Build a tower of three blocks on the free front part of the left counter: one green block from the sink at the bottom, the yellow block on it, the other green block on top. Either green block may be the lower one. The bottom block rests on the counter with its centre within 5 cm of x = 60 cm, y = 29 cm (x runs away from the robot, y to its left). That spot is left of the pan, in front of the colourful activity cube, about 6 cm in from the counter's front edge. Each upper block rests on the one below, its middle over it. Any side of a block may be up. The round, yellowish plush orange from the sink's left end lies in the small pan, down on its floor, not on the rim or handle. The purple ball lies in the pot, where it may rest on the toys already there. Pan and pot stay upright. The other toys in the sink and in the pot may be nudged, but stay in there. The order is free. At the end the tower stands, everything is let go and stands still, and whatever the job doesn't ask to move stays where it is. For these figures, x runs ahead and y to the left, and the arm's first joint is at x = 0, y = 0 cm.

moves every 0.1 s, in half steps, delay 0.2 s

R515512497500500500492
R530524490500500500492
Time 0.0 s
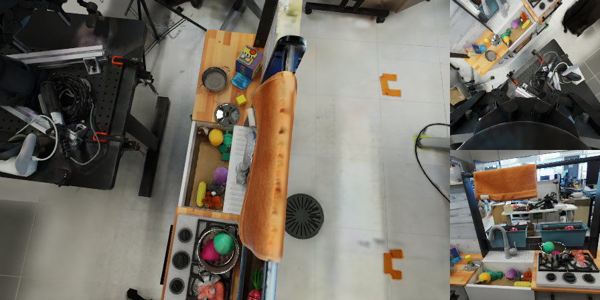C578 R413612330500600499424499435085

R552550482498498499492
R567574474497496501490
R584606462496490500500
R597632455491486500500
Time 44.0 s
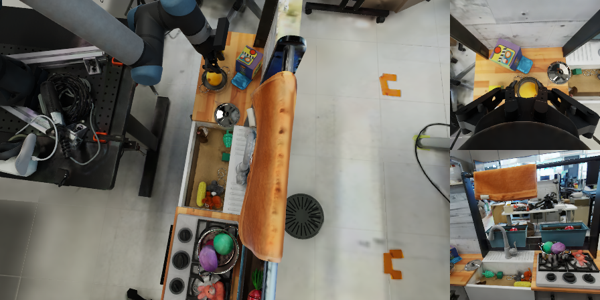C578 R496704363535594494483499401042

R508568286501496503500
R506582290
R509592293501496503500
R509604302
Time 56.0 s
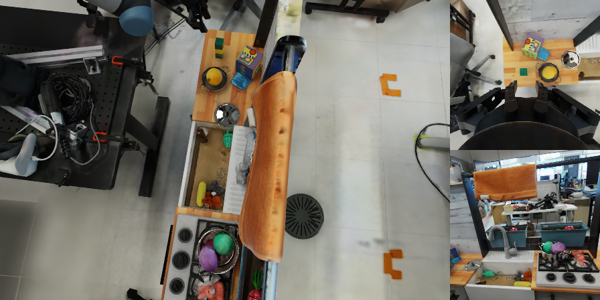C578 R484686396529595494481500402044

done
